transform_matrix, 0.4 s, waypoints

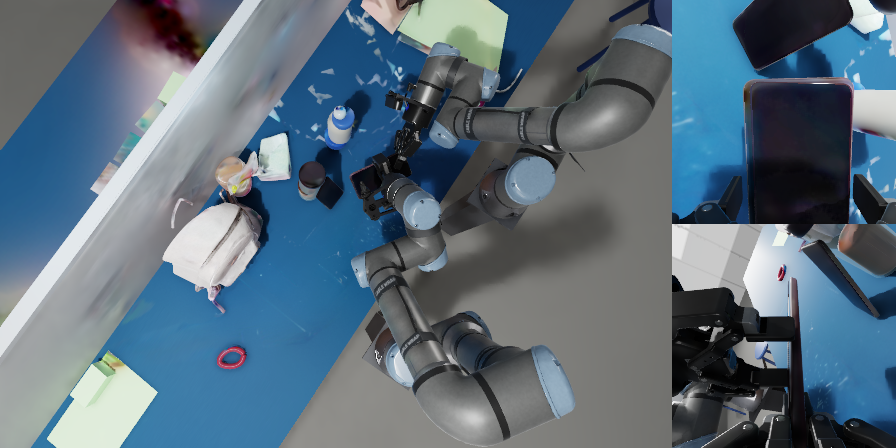R 311 -136 150, -18 92 -35, 44 -24 -86, 11. L 330 -85 145, 43 -25 -87, 75 -43 50, 87. Camera 268 218 1452, 7 -9 -99, -82 -57 0
right matrix: 0.877 0.443 -0.185 0.311 0.316 -0.245 0.916 -0.136 0.360 -0.863 -0.355 0.150; gripper: 0.011
left matrix: 0.496 0.752 0.434 0.330 0.868 -0.429 -0.249 -0.085 -0.001 0.501 -0.866 0.145; gripper: 0.087

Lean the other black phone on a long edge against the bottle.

right matrix: 0.879 0.440 -0.185 0.310 0.315 -0.245 0.917 -0.136 0.358 -0.864 -0.354 0.149; gripper: 0.000
left matrix: 0.496 0.752 0.434 0.308 0.868 -0.428 -0.250 -0.044 -0.002 0.501 -0.865 0.207; gripper: 0.088
